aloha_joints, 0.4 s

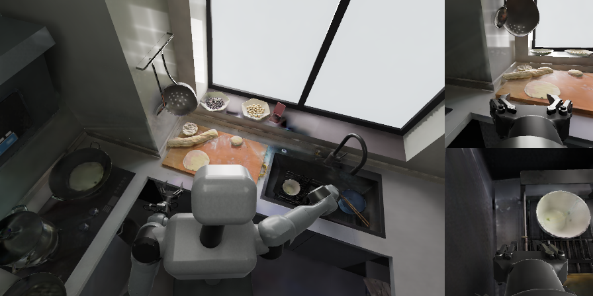R joints -3 33 -112 32 72 32 -46, 382 -586 -141, 16 32 -93, 90 -44 1, 38. L joints 99 -74 -34 -128 -12 17 1, 409 215 153, 95 -13 -30, -14 -99 1, 89. Camera -191 -16 1377, 56 -4 -83, -3 -100 2
[1.730, -1.292, -0.587, -2.239, -0.210, 0.302, 0.015, 1.00, -0.052, 0.574, -1.956, 0.554, 1.257, 0.555, -0.807, 0.43]

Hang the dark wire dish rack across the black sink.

[1.730, -1.292, -0.587, -2.239, -0.210, 0.302, 0.015, 1.00, -0.098, 0.605, -1.941, 0.507, 1.277, 0.567, -0.821, 0.00]
